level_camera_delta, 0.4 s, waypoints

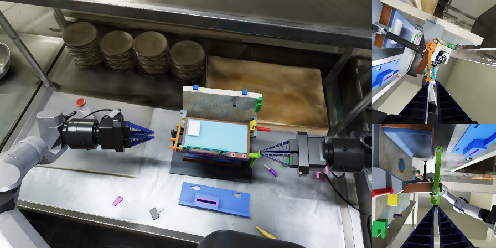R 223 665 300, -94 30 16, -13 12 -98, 9. L -102 669 360, 99 9 7, 5 -92 39, 15. Camera 851, 0 86 51, 100 0 0

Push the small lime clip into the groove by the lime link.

R503502499500500500491 L500500500500499500499
